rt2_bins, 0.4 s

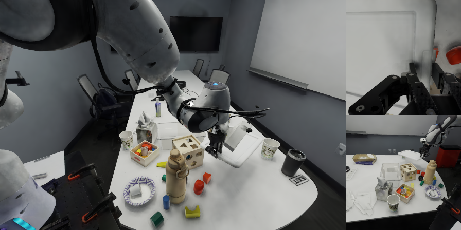R 637 -271 209, 26 -2 -96, -96 2 -26, 29. Camera 158 -478 657, 61 64 -46, 72 -69 0

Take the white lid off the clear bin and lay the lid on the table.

0 111 58 94 129 127 145 255
